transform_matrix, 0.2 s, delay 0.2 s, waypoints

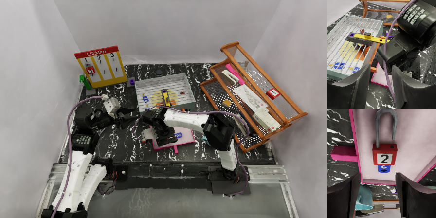R 181 -22 63, 0 -6 -100, 95 31 -2, 59. L 190 146 292, 49 -87 -9, -87 -49 0, 36. Camera -192 2 962, 51 2 -86, 1 -100 -2
right matrix: -0.311 0.950 0.004 0.181 0.948 0.311 -0.061 -0.022 -0.059 -0.016 -0.998 0.063; gripper: 0.059
left matrix: 0.042 -0.869 0.492 0.190 -0.078 -0.494 -0.866 0.146 0.996 -0.002 -0.088 0.292; gripper: 0.036

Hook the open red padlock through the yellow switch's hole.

right matrix: -0.311 0.950 0.007 0.189 0.949 0.311 -0.057 -0.024 -0.056 -0.012 -0.998 0.031; gripper: 0.060
left matrix: 0.057 -0.864 0.500 0.192 -0.078 -0.504 -0.860 0.149 0.995 0.010 -0.096 0.290
